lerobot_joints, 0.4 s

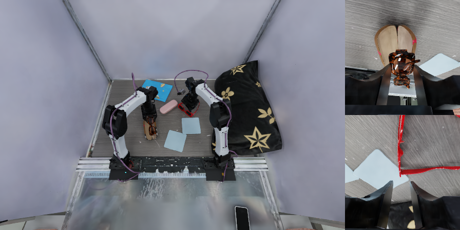R joints 21 122 105 -67 -8 -29, 376 -146 87, 4 18 -98, 78 -62 -8, 37. L joints -26 109 88 -72 -1 -39, 276 149 98, -4 3 -100, 22 -97 -4, 45. Camera -179 -15 954, 50 1 -87, 0 -100 -1
{"right_j1.pos": 21.5, "right_j2.pos": 121.8, "right_j3.pos": 105.2, "right_j4.pos": -67.3, "right_j5.pos": -8.5, "right_j6.pos": -28.9, "right_grip.pos": 41, "left_j1.pos": -26.3, "left_j2.pos": 108.8, "left_j3.pos": 88.0, "left_j4.pos": -72.2, "left_j5.pos": -0.7, "left_j6.pos": -39.0, "left_grip.pos": 50}

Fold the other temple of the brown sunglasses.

{"right_j1.pos": 21.5, "right_j2.pos": 121.4, "right_j3.pos": 104.7, "right_j4.pos": -66.9, "right_j5.pos": -8.5, "right_j6.pos": -28.8, "right_grip.pos": 42, "left_j1.pos": -24.6, "left_j2.pos": 105.6, "left_j3.pos": 82.0, "left_j4.pos": -65.2, "left_j5.pos": -1.3, "left_j6.pos": -37.3, "left_grip.pos": 33}
